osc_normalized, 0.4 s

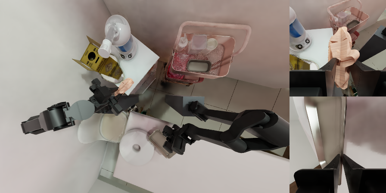R -251 -143 104, -63 33 -71, 51 -51 -69, 3. L 106 133 314, 48 -56 -67, -76 -65 1, 18. Camera 91 -37 709, -4 11 -99, 0 -99 -11

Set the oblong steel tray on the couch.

[-0.113, -0.396, -0.096, 0.005, -0.006, 0.347, 1.00, 0.000, 0.000, 0.000, 0.000, 0.000, 0.000, 1.00]
